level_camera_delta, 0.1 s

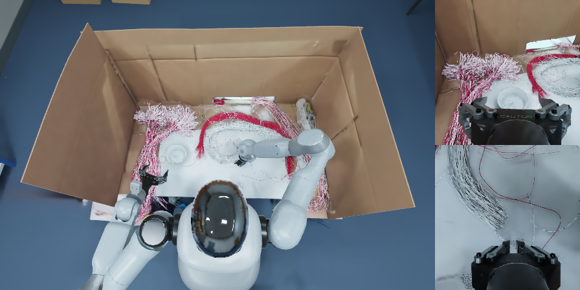R 143 1379 401, 0 100 0, 84 0 55, 13. L -307 1164 330, 25 56 79, 95 1 -30, 101. Camera 1393, 0 93 36, 100 0 0

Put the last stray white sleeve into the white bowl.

R503503501500500500499
